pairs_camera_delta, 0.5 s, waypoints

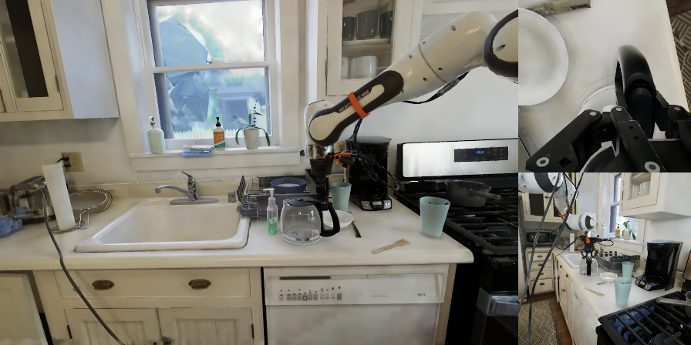R 227 114 871, 13 97 19, -35 22 -91, 30. Camera 453, -4 -97 -23

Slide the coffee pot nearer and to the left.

position x=+6 y=+4 z=-44 rotation rx=+0.3 ry=-2.7 rz=-0.2 grip=-30
